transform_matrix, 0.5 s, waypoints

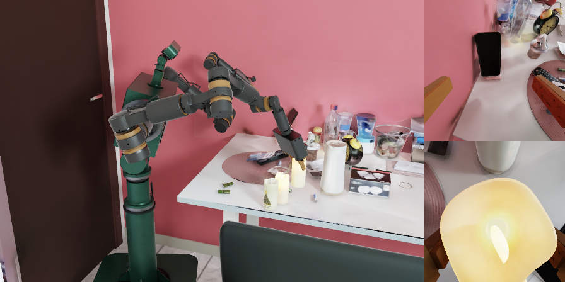R 663 -218 139, 39 15 -91, 39 -92 1, 52. L 539 398 266, 78 0 -62, -2 -100 -2, 72. Base. Camera 377 -1813 812, -3 94 -34, 100 3 0
right matrix: 0.838 0.385 0.387 0.663 0.355 -0.923 0.149 -0.218 0.415 0.012 -0.910 0.139; gripper: 0.052
left matrix: 0.623 -0.015 0.782 0.539 -0.021 -1.000 -0.003 0.398 0.782 -0.015 -0.623 0.266; gripper: 0.072
base: 0.000 0.000 0.000

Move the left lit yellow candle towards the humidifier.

right matrix: 0.874 0.259 0.411 0.724 0.244 -0.966 0.089 -0.135 0.420 0.022 -0.907 0.117; gripper: 0.046
left matrix: 0.624 -0.016 0.781 0.539 -0.021 -1.000 -0.004 0.398 0.781 -0.014 -0.624 0.265
